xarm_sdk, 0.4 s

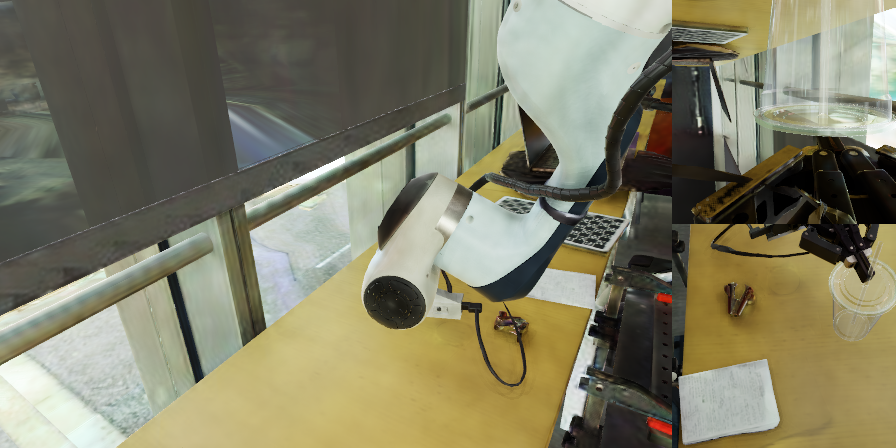R 661 -49 138, 36 -92 -19, 93 37 -1, 4. Camera 324 608 480, 57 -71 -41, -80 -60 -8
arm.set_servo_cartesian([660.6, -48.9, 137.7, -176.6, 79.2, 114.8])
arm.set_gripper_position(43)

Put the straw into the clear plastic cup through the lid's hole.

arm.set_servo_cartesian([660.6, -48.9, 137.8, -176.4, 79.2, 115.0])
arm.set_gripper_position(319)
